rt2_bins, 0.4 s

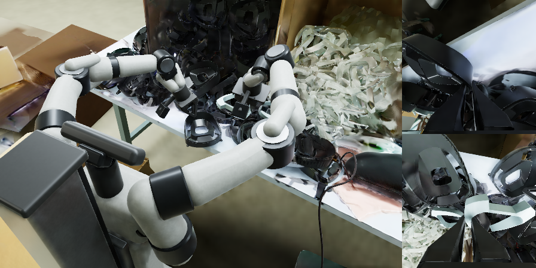R 496 -132 154, 23 4 -97, -2 100 4, 11. L 497 78 43, 20 -32 -93, 56 81 -16, 11. Camera -304 -370 843, 63 33 -70, 46 -89 0

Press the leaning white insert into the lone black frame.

0 122 145 120 125 123 167 255 128 128 128 128 128 128 255
